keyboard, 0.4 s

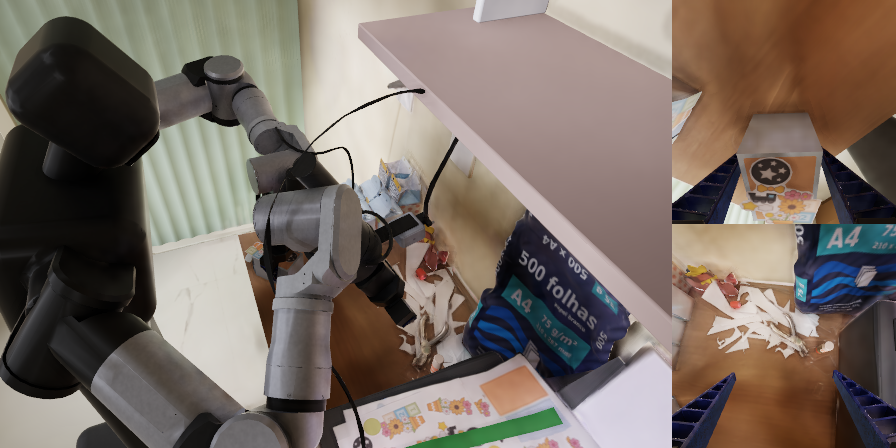R 99 617 470, 51 82 28, 47 1 -88, 103. L -114 780 671, -4 100 1, -48 -1 -88, 78. Camera 816, 0 69 72, 100 0 0

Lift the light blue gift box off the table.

L> f2 x1
